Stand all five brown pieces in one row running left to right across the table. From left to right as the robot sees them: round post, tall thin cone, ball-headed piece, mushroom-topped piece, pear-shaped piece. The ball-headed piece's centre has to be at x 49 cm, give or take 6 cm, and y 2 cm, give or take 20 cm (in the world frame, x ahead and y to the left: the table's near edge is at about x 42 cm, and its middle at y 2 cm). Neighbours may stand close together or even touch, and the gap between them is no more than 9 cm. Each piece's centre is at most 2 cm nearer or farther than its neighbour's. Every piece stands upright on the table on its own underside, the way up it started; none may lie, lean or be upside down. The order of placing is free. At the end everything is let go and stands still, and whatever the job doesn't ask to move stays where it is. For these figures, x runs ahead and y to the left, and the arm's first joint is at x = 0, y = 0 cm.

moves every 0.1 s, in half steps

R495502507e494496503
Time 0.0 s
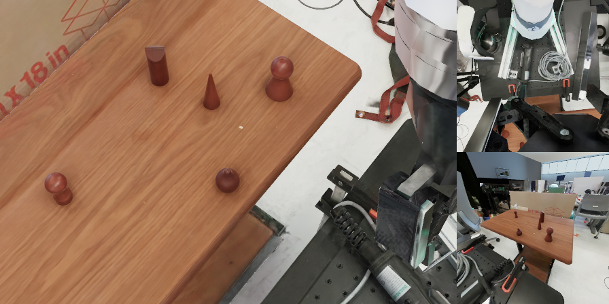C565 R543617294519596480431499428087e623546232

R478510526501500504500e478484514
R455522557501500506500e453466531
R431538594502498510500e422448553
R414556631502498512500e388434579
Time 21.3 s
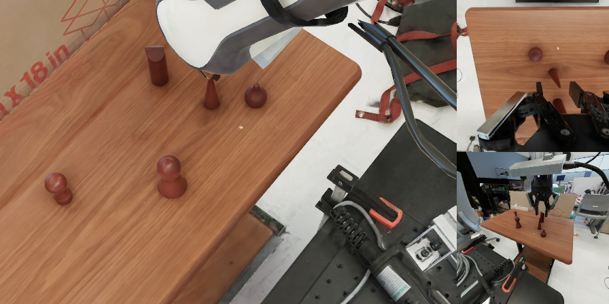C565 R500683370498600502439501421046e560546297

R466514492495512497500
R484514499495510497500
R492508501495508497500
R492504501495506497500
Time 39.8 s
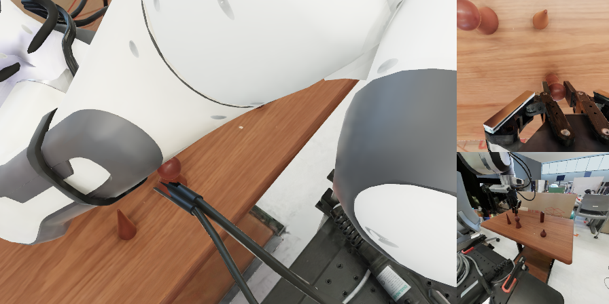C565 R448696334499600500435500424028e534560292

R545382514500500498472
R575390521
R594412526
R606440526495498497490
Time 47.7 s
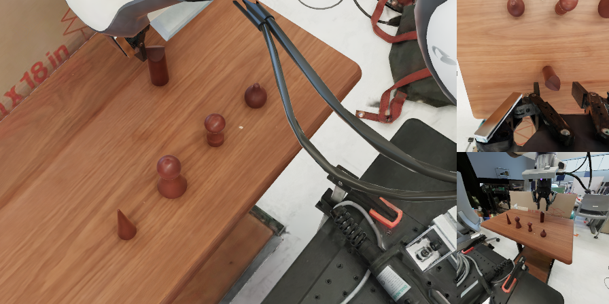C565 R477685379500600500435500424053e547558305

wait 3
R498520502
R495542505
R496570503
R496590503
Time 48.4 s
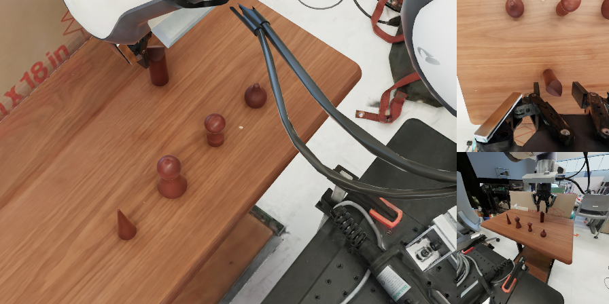C565 R478691378501600498435500424053e546560306

R495576505
R493548507
R492520510
R492502510
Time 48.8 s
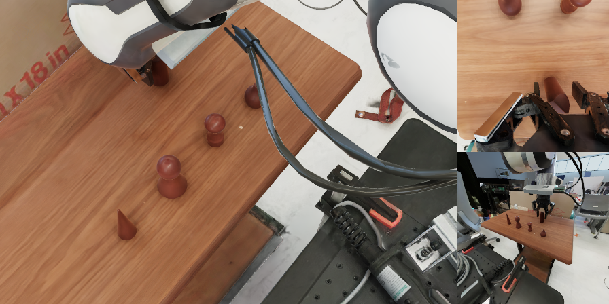C565 R478699378502600498435500424053e543565309

R492496510
R495498507
R497500505
hold
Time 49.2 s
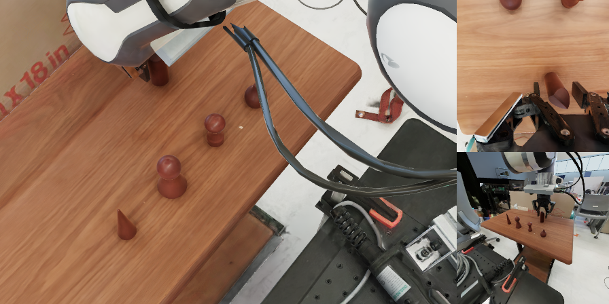C565 R477698379500600499435500424053e543565309

hold
R504502497500500500460
R504504497500500500460
R504504497500500500460
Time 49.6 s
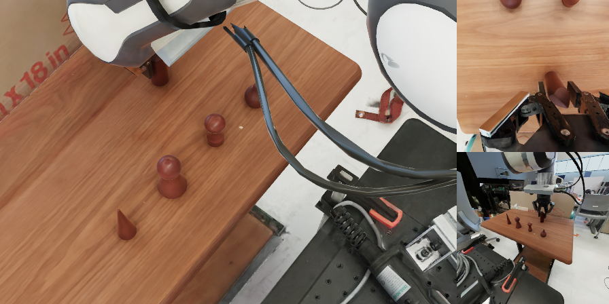C565 R477698379500600500435500424034e543565309

R504502497500500500461
R501478496500500500471
R501456494500500500472
R490436457500500500472
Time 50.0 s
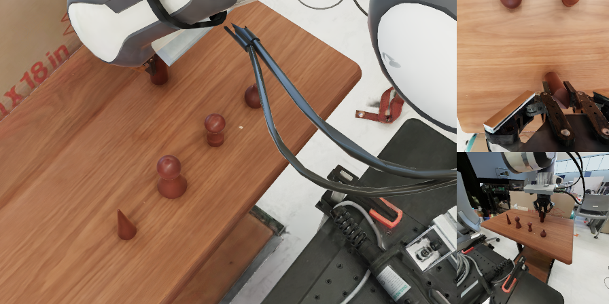C565 R477697379500600500435500424027e544564308

R481416418500500498472
R478426390
R480442376
R486460377
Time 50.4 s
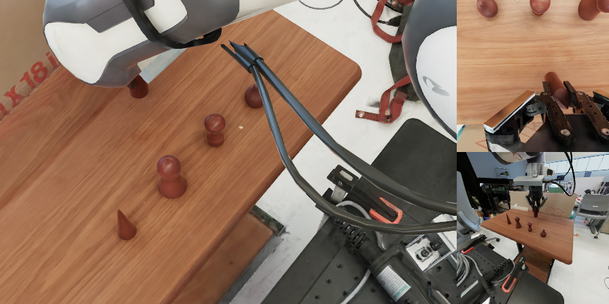C565 R471690367498600500436499423027e545558302

R497474405499504494490
R499480415
R495482418
R490482410
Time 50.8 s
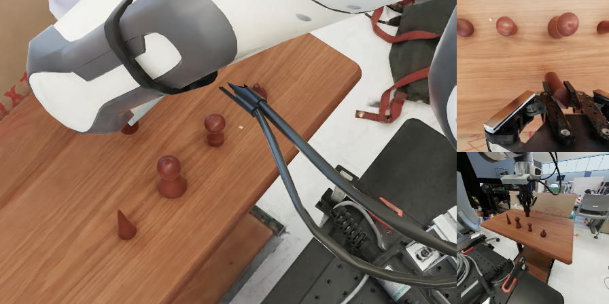C565 R469689353500600498435499424027e545554296

R490482424
R488482421
R487480419
R486482413
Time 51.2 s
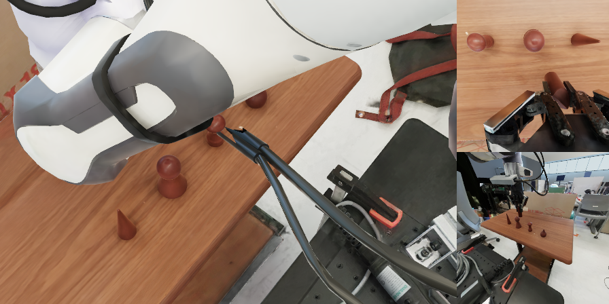C565 R465689341500600498435498424027e544552292

R489482427
R489482425
R488482423
R485482417
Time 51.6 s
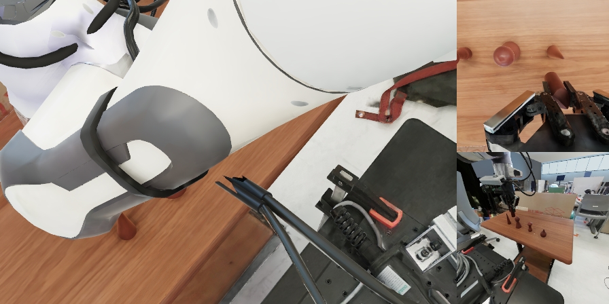C565 R462689329500600497435498424027e544551288

R490482431
R489484429
R487488425
R485492419
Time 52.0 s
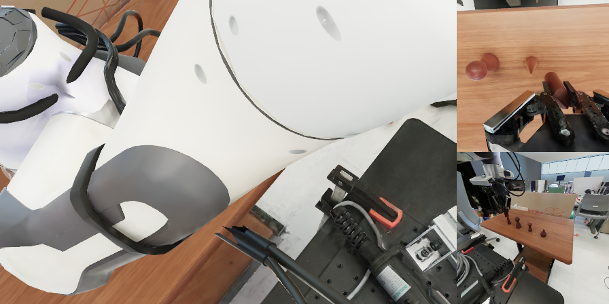C565 R459689317500600497435498424027e543550284

R488492431
R490504445
R495512460
R497520470
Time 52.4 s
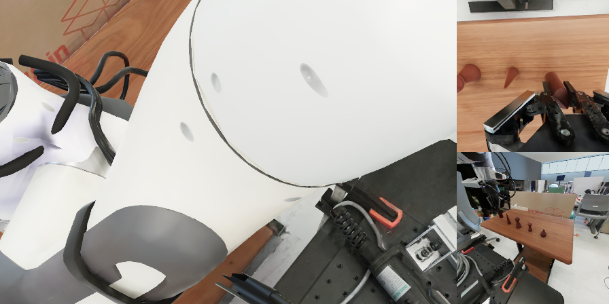C565 R457691308500600498435498424027e541550282

R495524474
R493522481
R492520489
R493518495
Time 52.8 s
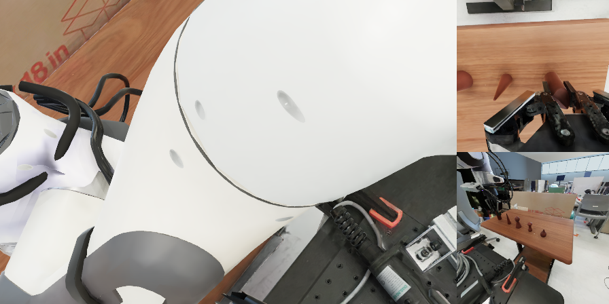C565 R457695305500600498435498424027e540551281

R494512501
R494512503
R494514503
R492514503
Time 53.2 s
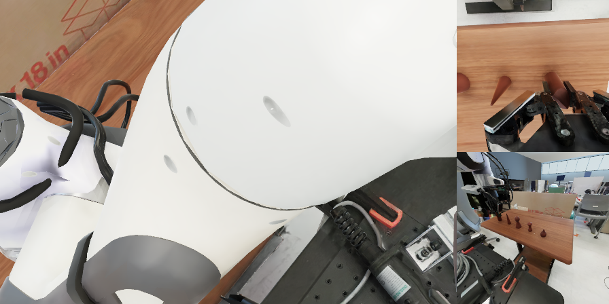C565 R457697304500600498435498424027e539552282

R492516503
R493510505
R493506505
R493504505
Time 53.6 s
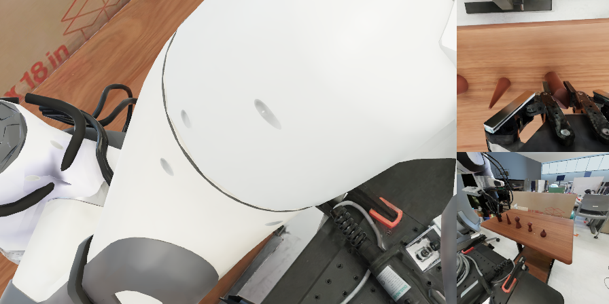C565 R457698304500600498435498424027e538553282

R493504505
R493504505
R493504505
R493504505
R493504505
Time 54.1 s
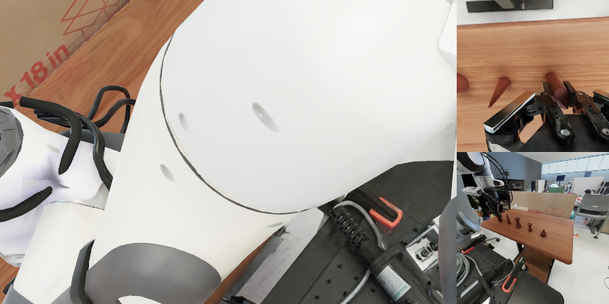C565 R457698304500600499435500424027e538553282

R494504503
R498504502
hold
hold
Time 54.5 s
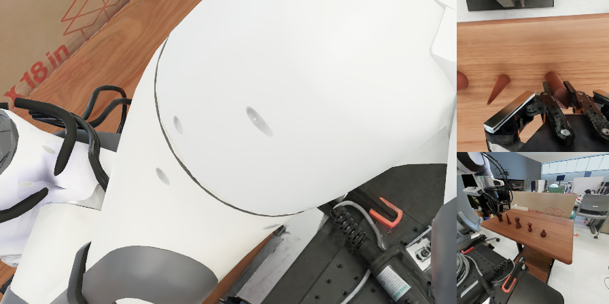C565 R456698305500600500435500424027e537553281

hold
R502502500
R504500499
R506498499
R506498499498500500524
R506496499498498500524
R506496499498498500524
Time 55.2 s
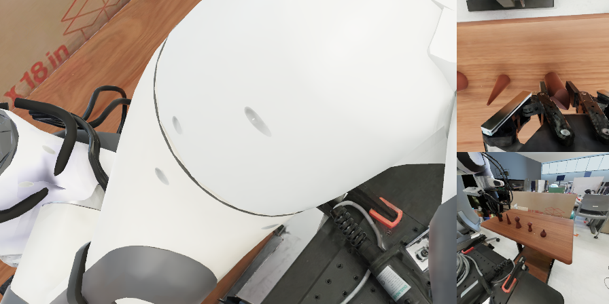C565 R456699305500600500435500424039e537553282

R504496499498498500517
R502476500500498500507
R502460500
R504424499
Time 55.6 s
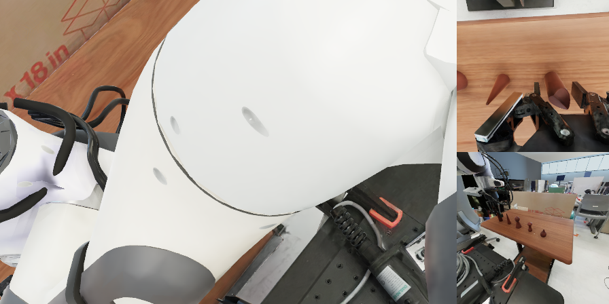C565 R455698305500600500434500424052e537553281

R508390497
R517372491498498498536
R523368484498498498536
R532394474496498499533
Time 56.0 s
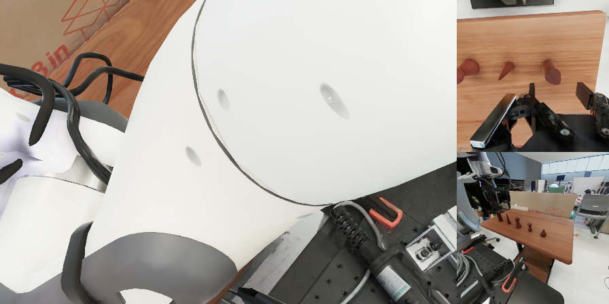C565 R454684306499600502435501424069e543548279

R541422468495500497523
R543454468493500497514
R538472473493500497505
R533482478493500497500
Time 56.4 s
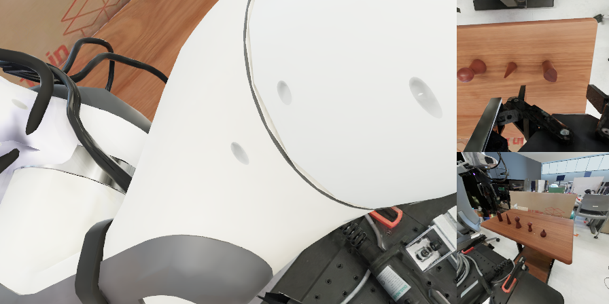C565 R456678305499600502435501424088e548544277

R527484479493500497500
R523484482494500499500
R521482482494500499500
R520482484
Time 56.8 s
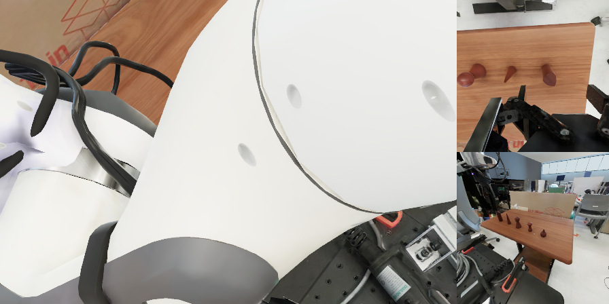C565 R457678303500600501434501425088e549543276

R517484491
R510490498
R504498501
hold
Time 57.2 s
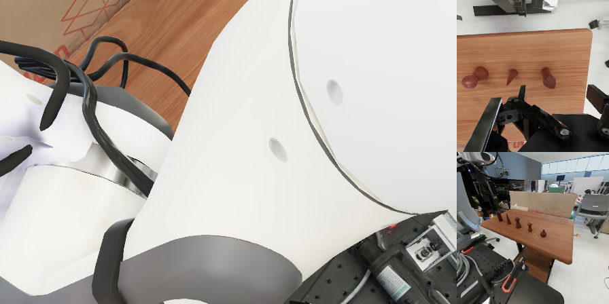C565 R459675302500600500435500424088e552542275

R498506500
R496504501
R494504501
R494504501
R494504501
R494504501
R494504501
R494504501
R494504501
R494502501
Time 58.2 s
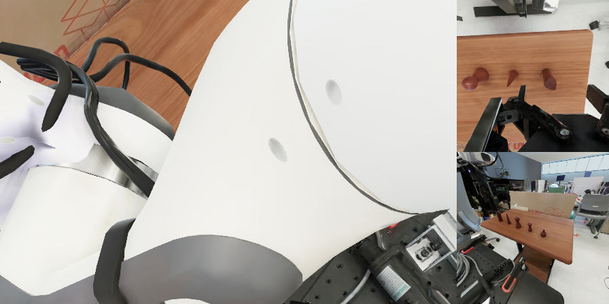C565 R460676302500600499435500424088e552542275

R492502501
R494500501
R494500501
hold
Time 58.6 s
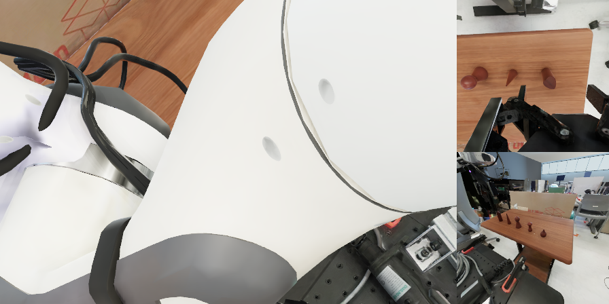C565 R459676303500600499435500424088e551542276

hold
hold
hold
hold
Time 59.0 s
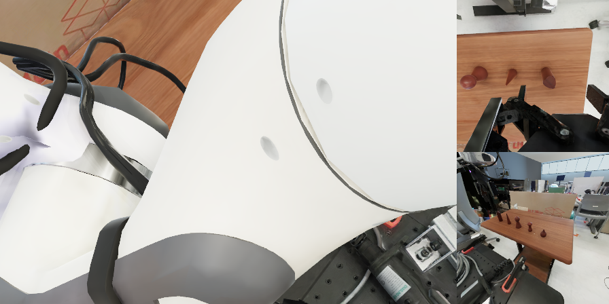C565 R459676303500600499435500424088e551542276

hold
hold
hold
hold
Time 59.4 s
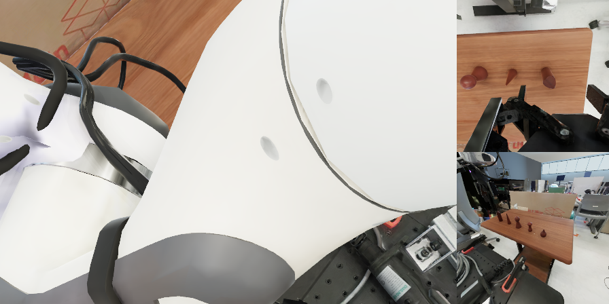C565 R459676303500600499435500424088e551542276

hold
hold
hold
hold
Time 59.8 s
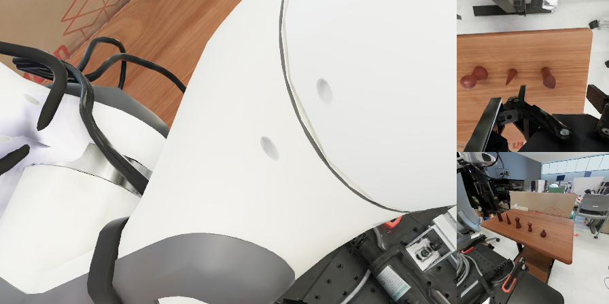C565 R459676303500600499435500424088e551542276

done
